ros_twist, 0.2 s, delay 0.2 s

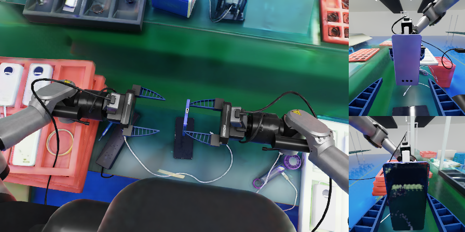R 305 -26 272, 1 100 -3, 100 -1 -1, 74. L 309 68 257, -2 -100 0, -100 2 -1, 91. Camera 142 -3 948, 24 3 -97, 14 -99 0

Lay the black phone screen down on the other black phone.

right_twist: {linear: {x: -0.004, y: 0.000, z: -0.004}, angular: {x: 0.00, y: 0.00, z: 0.00}}
right_gripper: {position: 0.033}
left_twist: {linear: {x: 0.000, y: 0.000, z: 0.000}, angular: {x: 0.00, y: 0.00, z: 0.00}}
left_gripper: {position: 0.090}
